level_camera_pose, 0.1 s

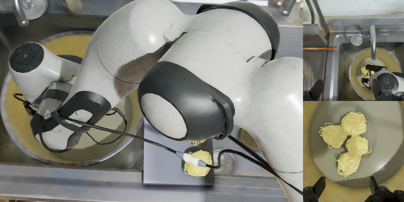R -237 1063 379, 0 100 -1, 98 0 -20, 83. L -359 565 399, 1 89 46, 100 2 -6, 89. Camera 950, 0 92 38, 100 0 0
R441766345500600499598500480083 L410641350501589546600502494089

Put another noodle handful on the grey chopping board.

R440769346500600500598500481084 L410641350501589546600502494090
